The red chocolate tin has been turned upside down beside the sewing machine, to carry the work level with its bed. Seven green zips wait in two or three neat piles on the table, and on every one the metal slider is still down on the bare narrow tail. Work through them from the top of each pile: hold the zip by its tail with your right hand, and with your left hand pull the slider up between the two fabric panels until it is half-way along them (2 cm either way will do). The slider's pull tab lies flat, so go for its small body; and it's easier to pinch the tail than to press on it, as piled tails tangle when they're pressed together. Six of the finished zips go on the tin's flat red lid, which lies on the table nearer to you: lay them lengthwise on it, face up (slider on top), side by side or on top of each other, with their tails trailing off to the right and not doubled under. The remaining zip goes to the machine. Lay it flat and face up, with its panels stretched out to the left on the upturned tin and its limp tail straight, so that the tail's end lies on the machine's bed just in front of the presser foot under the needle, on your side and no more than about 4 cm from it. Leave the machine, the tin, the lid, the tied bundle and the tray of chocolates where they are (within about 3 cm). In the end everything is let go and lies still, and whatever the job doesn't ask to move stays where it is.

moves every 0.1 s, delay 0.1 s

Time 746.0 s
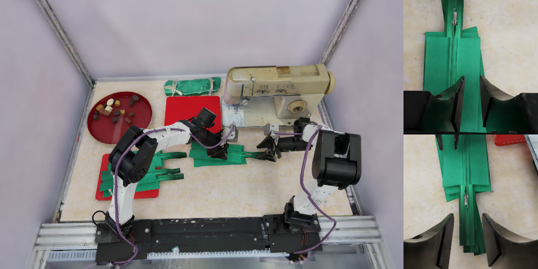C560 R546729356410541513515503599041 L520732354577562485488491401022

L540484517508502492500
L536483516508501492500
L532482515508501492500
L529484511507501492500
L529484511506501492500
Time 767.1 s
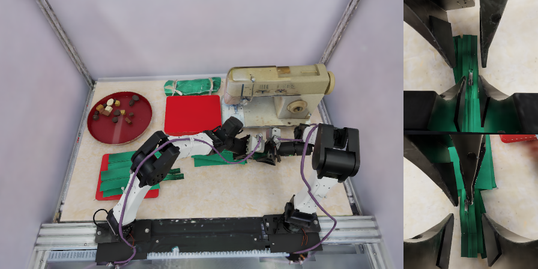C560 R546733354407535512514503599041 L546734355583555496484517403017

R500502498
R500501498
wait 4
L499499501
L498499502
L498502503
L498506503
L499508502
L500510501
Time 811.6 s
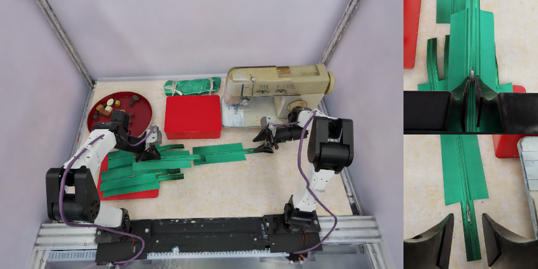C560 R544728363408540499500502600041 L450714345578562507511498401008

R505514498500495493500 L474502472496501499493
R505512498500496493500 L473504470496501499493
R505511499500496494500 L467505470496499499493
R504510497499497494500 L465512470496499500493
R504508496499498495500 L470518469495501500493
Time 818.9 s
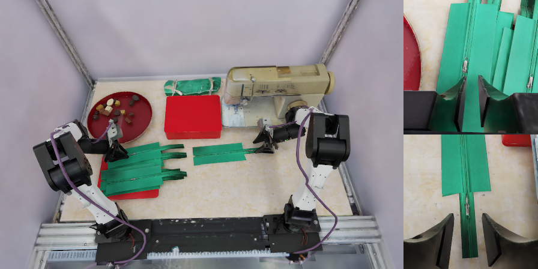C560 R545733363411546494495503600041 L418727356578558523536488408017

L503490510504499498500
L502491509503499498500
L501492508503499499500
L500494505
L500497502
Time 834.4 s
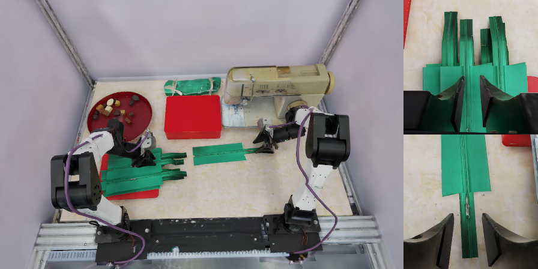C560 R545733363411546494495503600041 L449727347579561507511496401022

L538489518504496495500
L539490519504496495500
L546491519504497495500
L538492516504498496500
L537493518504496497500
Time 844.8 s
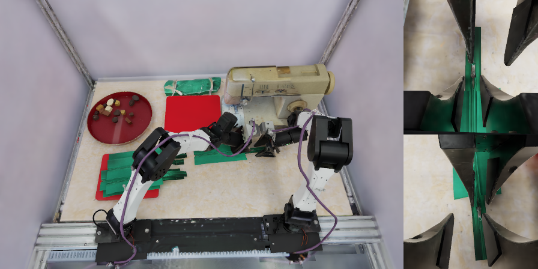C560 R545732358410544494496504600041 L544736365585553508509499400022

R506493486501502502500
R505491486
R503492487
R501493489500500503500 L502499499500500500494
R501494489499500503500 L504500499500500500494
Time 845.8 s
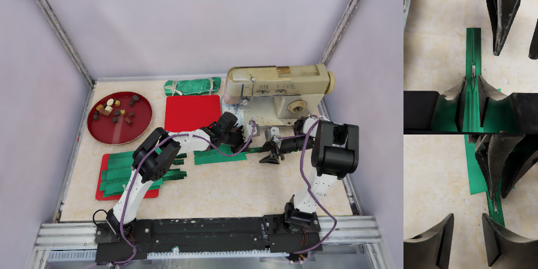C560 R548730351409542497498502600041 L545735366585552508509500400016

R498495498 L507505498
R498495498 L504510497
R498495498 L503511497
R499496499 L503511497
R499498500 L503511497
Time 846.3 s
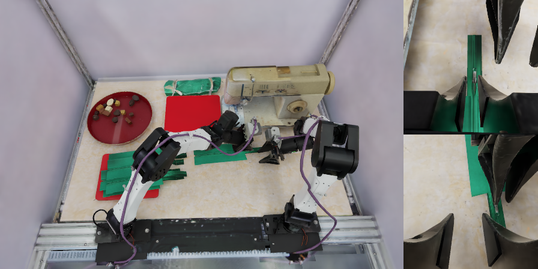C560 R548729350409541497498503600041 L547733366586551508509501400016

L503511498
L501511499
L499508500
L498504502
L499499502
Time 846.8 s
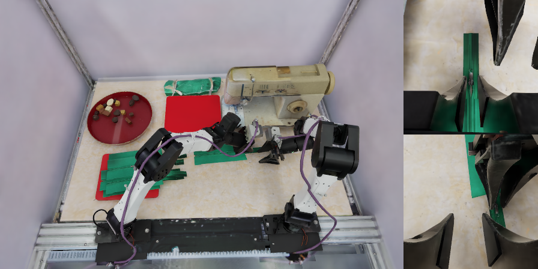C560 R548729350408540497498503600041 L547736365585553507509499400016

L499498502
L500498502
L500498501
L500498501
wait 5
L499500501
L499502501
L499505501
L499507501
L499508501
L499510501
L499512501
L499512501
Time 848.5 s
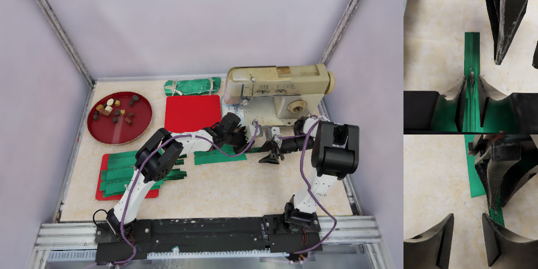C560 R548729351409540498498502600041 L547737365584553508509499400016

L499510501
L499508500
L499507500
L499507501
L498507501
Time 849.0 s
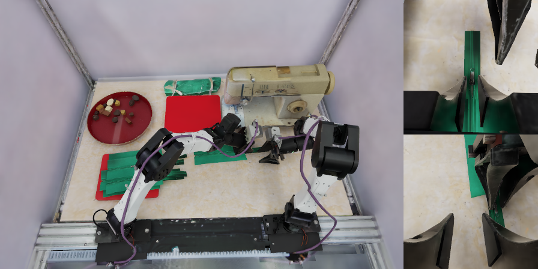C560 R548729351409540498498502600041 L547737365585553508509500400016

L498507500
L498507498
L498506498
L498506497
L497506497
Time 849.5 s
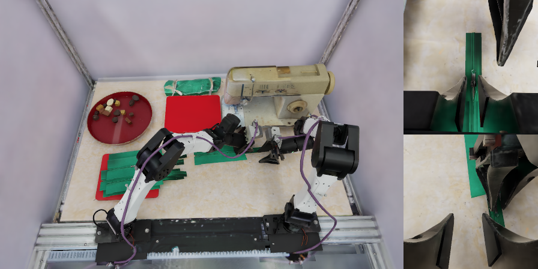C560 R548729351409540498498502600041 L548738366585551508509501400016

L498506497
L497506497
L497506497
L497506497
L497506497
L498505497
L498505497
L498505497
L498505497
L498505497
L497505497
L497505497
L498505497
L498505497
L498505498499500501484
L497505498499500501484
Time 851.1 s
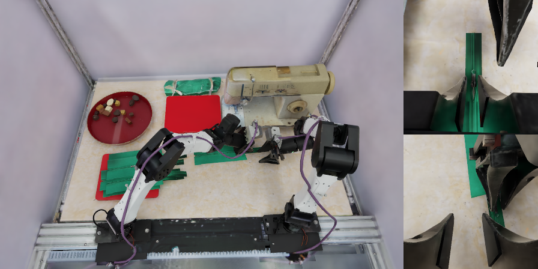C560 R548729351409540498498502600041 L548738365586551508509501400013

L497505499499499502491
L497505500499499502493
L497505500499499502493
L497505500499499502493
L498495499
L498486499
L498486500
L498485501
L499485494500501501493
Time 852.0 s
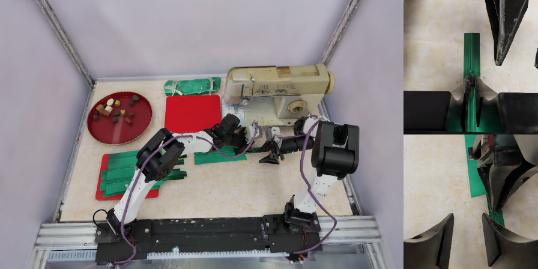C560 R548729351409540498498502600041 L548738365586551507508500400008

L499486487501502500493
L500485476501504500493
L501486467501506500493
L504486470501506499493
L506486474501506499493
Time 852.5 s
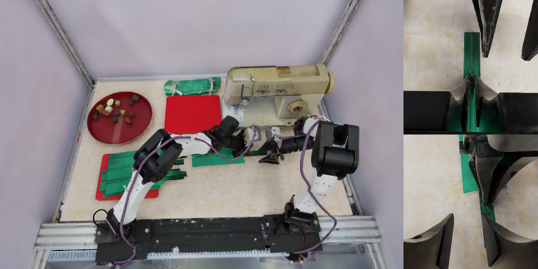C560 R548729351409540498498502600041 L546738359584553504505499400008

L506486479501505498493
R500504500 L505486485501504498493
R499508500 L505486487502503498493
R499513499 L506486490502503498493
R499515499 L506486491502502498493
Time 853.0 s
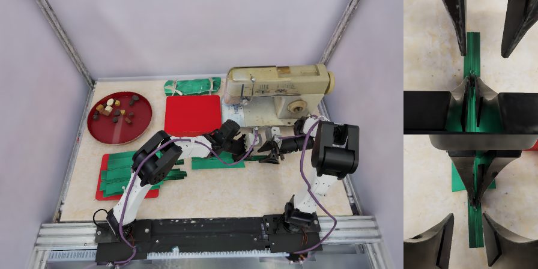C560 R548729351409541498499502600041 L546738355585553502503498400008

R499516498 L506486492501502498493
R499514498 L506486492501502498493
R498513498 L506486492502502498493
R498512498 L505486493502502498493
R498513498 L504486496
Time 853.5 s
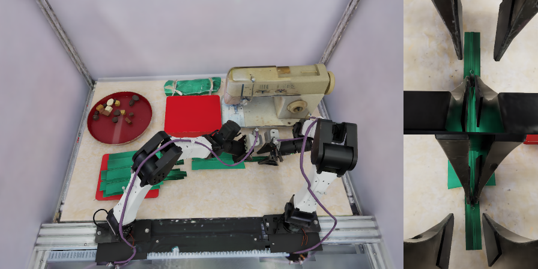C560 R548734351409541498499502600041 L546738354584553501502499400008

R497510498 L504486498
R497508497 L504487499
R498505498 L504487499
R497504497 L504487500
R497503497 L504487502502500498493
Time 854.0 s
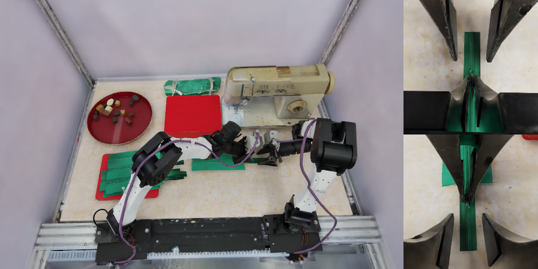C560 R548735351409541499499502600041 L546738352584554500501498400008

R497503497 L504487504502500497493
R498503497 L504488506502500497493
R498502497 L505488507503500497493
L505488507503500497493
L505488506503500497493
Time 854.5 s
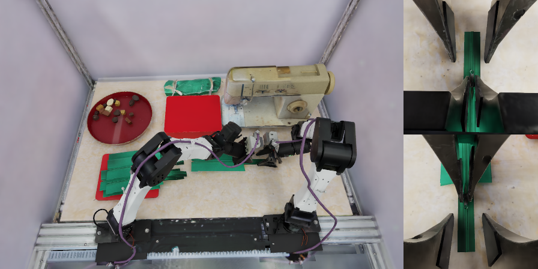C560 R547737350409541498499503600041 L546738351583555499501497400008

L505488506503500497493
L505488506503500497493
L505488506503500497493
L504489506503500497493
L503492505502500497493
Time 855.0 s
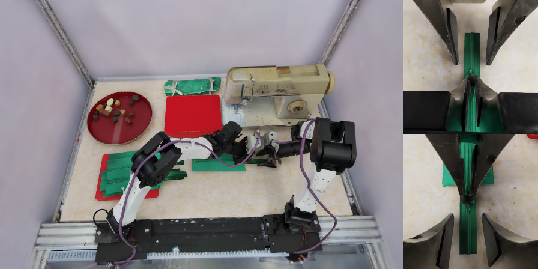C560 R547737350409541498499503600041 L546736352584554499500498400008

L502495503
L501498503
L502498502
L502499502
hold
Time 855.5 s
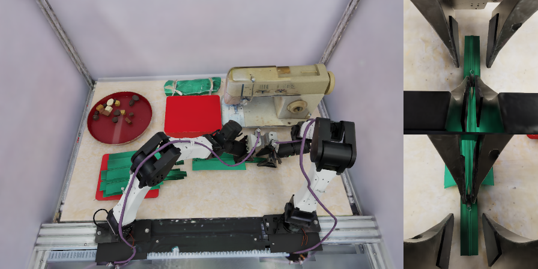C560 R547737350409541498499503600041 L547735352585553499500499400008

hold
hold
L499502500
L499503499
L499503499
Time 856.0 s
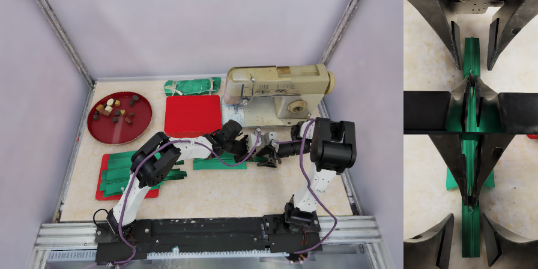C560 R547737350409541498499503600041 L548734353586552500500500400008

L499503499
R500499503500500500488 L498503499
R500498504500500500488 L499503499
R500498504500500500461 L499503499
R500498503500500500469 L499503500
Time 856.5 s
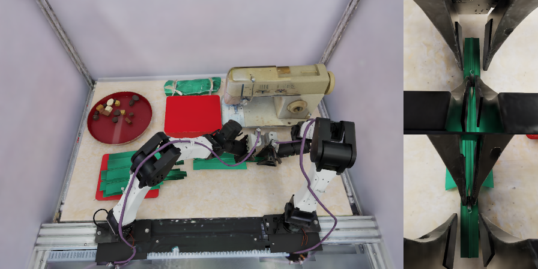C560 R547737351409541498499502600025 L548734352586551499499499400008

R500498502499500500475 L498503502
R500498502499500500475 L498503501
R500498502499500500475 L498503501
R500498502 L499503501
R500499502 L498503501
L498504500
L498504499
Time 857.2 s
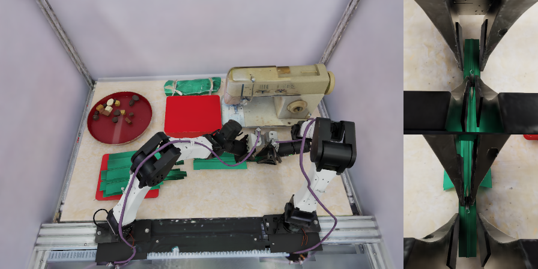C560 R547736351409541498499501600025 L548733353586551500500500400008

L498504498
L498504498
L498504498
L498504498
L498504498
L498504498
L498504499
L498503499
L498503499
L498503498
L498503498
L498503499
L498503499
L498503498
L499503498
L499503498
L498503499
L498503499
L498503499
L499503499
L499503499
L493503499
L487503499
R500499500 L473501498
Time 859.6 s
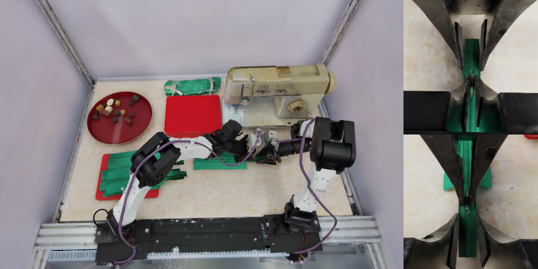C560 R547736351409541497499504600025 L547734352586551500500500400008

R501498501 L460501499
R502499503 L461501501
R504495504503500499490 L458496501
R506492504504500497490 L456493502
R508490504504499495490 L449489502
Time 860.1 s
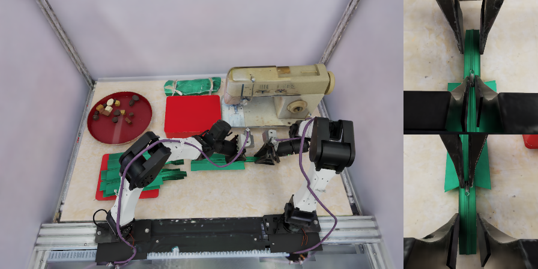C560 R543732349406533496499508600025 L537730351587549500499501400008

R513494507506499492490 L452493504499499503493
R519489509507498488490 L442488505498499505493
R523485510508498486490 L432483506496497506493
R517471508507498489490 L444469504497498504493
R512462504506498491490 L460460500498499502493
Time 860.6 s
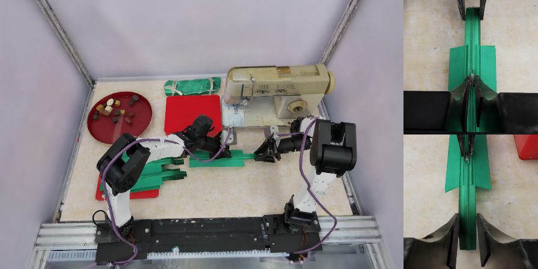C560 R544724351406534497500507600025 L518722352586551501500501400008

R511462502505498492490 L480458499
R509463501504498494490 L491460499
R508470502503499495490 L499466500497501500493
R507476502504499496490 L500473500497501499493
R506486502504499496490 L500482500
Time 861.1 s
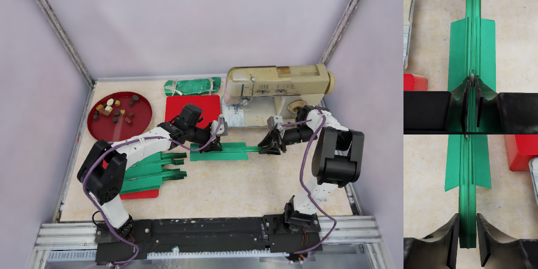C560 R545712351407537496499506600025 L513710353585553501501501400008

R506493502504499496490 L500487501
R506496504505499496490 L502489502
R506497505506499496490 L503488504501500497493
R506497507507499496490 L504486505502500496493
R506498507507499497490 L504486506502500496493
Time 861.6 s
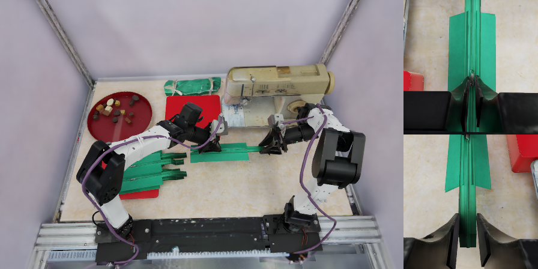C560 R545710350407537495498509600025 L512710351584555499500498400008

R505498507507499497490 L504486505502500496493
R504500506506499497490 L504488505501500496493
R503502504505499498490 L504490503501500497493
R502504503504499498490 L503491502501501497493
R502505503503499499490 L503492501500501497493
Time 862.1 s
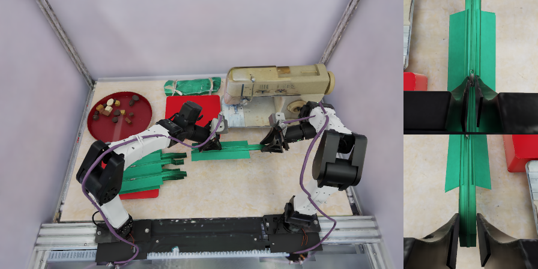C560 R546708351408539497499506600025 L512708352584554500500499400008

R501505502503499499490 L503493501
R501504501 L504494500500501497493
R501504500 L504494499
R500503499 L504495499
R500502499 L503496499
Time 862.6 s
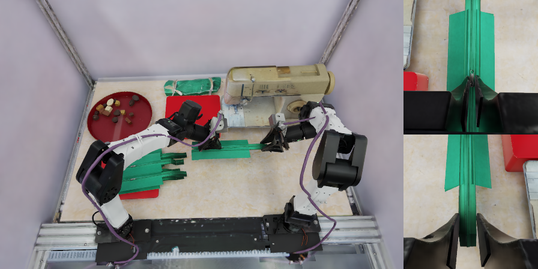C560 R547709351409541497498502600025 L512707353584554500501498400008

R499502499 L503496500
R499501498 L503497500
R499501498 L503497500
R499501498 L503497500
R499501498 L503497500
R499501498 L503497500
R499501498 L503497500
L502498500
L501498500
